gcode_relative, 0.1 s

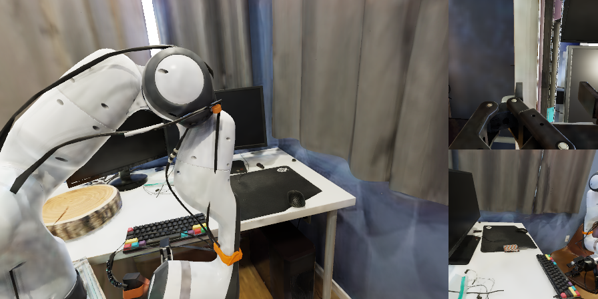R 284 103 18, 46 88 -13, 7 12 99, 64. Camera 61 -472 533, 63 71 -32, 72 -68 -9

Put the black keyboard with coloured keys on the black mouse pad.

G91 G1 X3.5 Y6.9 Z-0.3 A0.0 B0.0 C0.0 S64.0
